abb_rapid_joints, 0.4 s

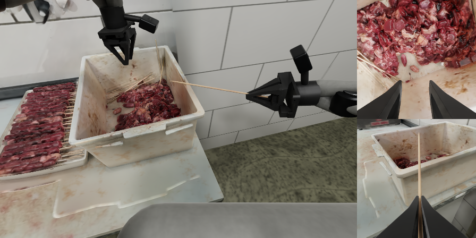R joints -20 104 -33 -137 66 -21 -45, 413 -119 209, 22 95 -23, 97 -22 0, 3. L joints -83 48 -61 -83 4 18 -90, 554 216 238, -3 -8 -100, -99 12 2, 33. Torso joints 560. Base. Camera 62 60 487, 70 1 -72, 0 -100 -1
T_ROB_R: MoveAbsJ [-19.9,103.9,-32.7,-137.2,66.5,-20.7,-44.6], vmax, fine, tool0;
T_ROB_R: g_MoveTo 2.6;
T_ROB_L: MoveAbsJ [-82.6,48.3,-61.4,-82.9,4.4,18.3,-90.1], vmax, fine, tool0;
T_ROB_L: g_MoveTo 32.5;
Set_torso [560.0];
Set_base [0.0,0.0,0.0];

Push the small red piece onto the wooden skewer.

T_ROB_R: g_MoveTo 0.0;
T_ROB_L: MoveAbsJ [-76.7,45.2,-61.1,-75.1,-0.4,16.1,-85.5], vmax, fine, tool0;
T_ROB_L: g_MoveTo 33.4;
